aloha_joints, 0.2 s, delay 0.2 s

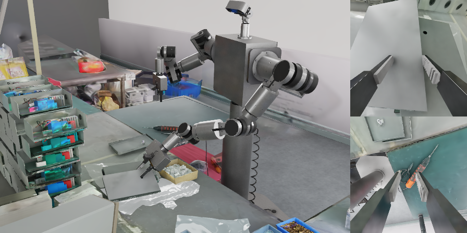R joints 144 -51 41 118 72 -116 -117, 290 -448 247, -1 -1 -100, 2 -100 1, 24. L joints -113 -112 153 -40 34 47 -93, 561 84 73, 69 -14 -71, 3 -97 23, 47. Camera 951 1612 924, -32 -88 -34, -94 35 0
[-1.977, -1.947, 2.664, -0.696, 0.593, 0.818, -1.626, 0.60, 2.514, -0.887, 0.719, 2.055, 1.248, -2.031, -2.042, 0.31]

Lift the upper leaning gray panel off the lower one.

[-1.941, -1.872, 2.668, -0.981, 0.511, 0.987, -1.478, 0.45, 2.514, -0.887, 0.719, 2.055, 1.248, -2.031, -2.042, 0.31]
